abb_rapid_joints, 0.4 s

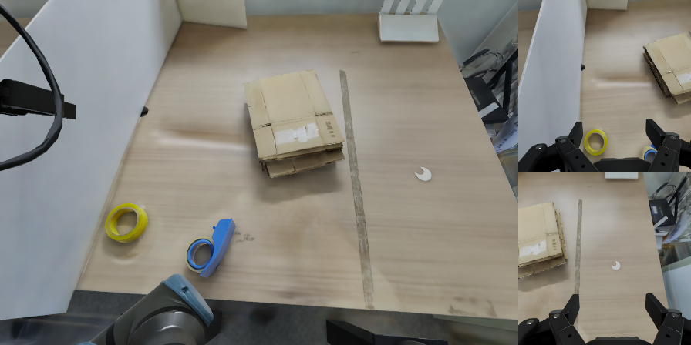R joints -74 -56 -112 -79 83 15, 374 -375 396, 43 -3 -90, -2 -100 3, 88. L joints -46 -53 -111 -85 72 42, 373 361 414, 48 1 -88, -2 -100 -2, 88. Camera 155 15 677, 44 7 -89, 7 -100 -5
T_ROB_R: MoveAbsJ [-73.9,-55.8,-112.2,-79.1,82.5,15.1], vmax, fine, tool0;
T_ROB_R: g_MoveTo 87.6;
T_ROB_L: MoveAbsJ [-46.2,-52.9,-111.0,-84.7,72.1,41.6], vmax, fine, tool0;
T_ROB_L: g_MoveTo 87.6;

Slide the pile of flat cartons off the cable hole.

T_ROB_R: MoveAbsJ [-74.4,-64.6,-108.0,-77.2,85.6,2.3], vmax, fine, tool0;
